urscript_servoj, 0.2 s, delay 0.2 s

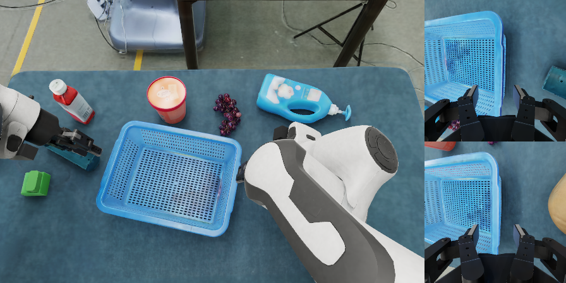R joints 2 -8 7 -149 47 142 -62, 442 -119 176, 10 46 -88, -18 -87 -47, 50. L joints 66 20 -55 -121 -12 121 165, 524 281 179, -10 -47 -88, 18 86 -48, 50. Camera 267 -50 843, 38 3 -92, 0 -100 -3
servoj([0.0265, -0.1389, 0.1293, -2.6014, 0.8174, 2.4790, -1.0759]) # right
rq_move(106) # right
servoj([1.1486, 0.3501, -0.9628, -2.1181, -0.2026, 2.1133, 2.8729]) # left
rq_move(106) # left

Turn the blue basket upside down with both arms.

servoj([0.0904, 0.0540, 0.1781, -2.5609, 0.9964, 2.6357, -1.1924]) # right
rq_move(105) # right
servoj([1.1073, 0.4835, -0.9584, -2.1950, -0.0837, 2.2967, 2.8000]) # left
